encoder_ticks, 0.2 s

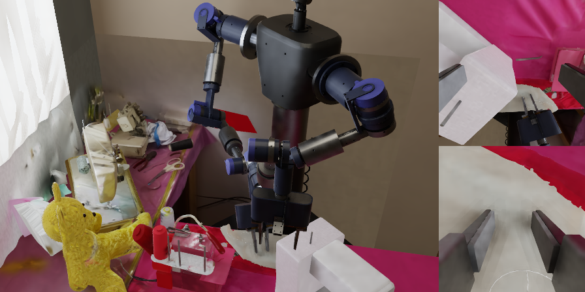R joints 131 -111 -143 -53 21 59 3, 270 254 27, 21 50 -84, 93 -38 0, 34. L joints 26 105 -121 -105 68 144 7, 410 486 334, 0 1 -100, 69 -73 -1, 90. Camera 1116 1241 1359, -46 -69 -56, -83 56 0
3544,783,422,1446,2284,2720,2079,34,2339,3241,671,848,2819,3689,2124,90

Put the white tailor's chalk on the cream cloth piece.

3539,800,424,1393,2283,2756,2087,47,2339,3241,671,848,2819,3689,2124,90
